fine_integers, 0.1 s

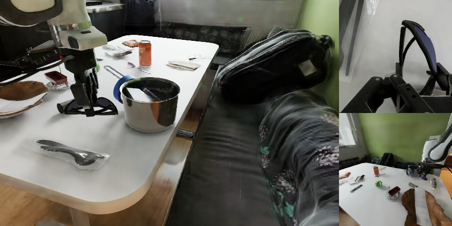R 521 -22 66, 5 -8 -100, 70 71 -2, 51. Camera 272 -507 356, 66 56 -50, 66 -75 4
52088,-2203,6582,11684,28365,-790,5083

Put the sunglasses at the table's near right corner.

51162,-5544,6258,12362,28136,-526,1043
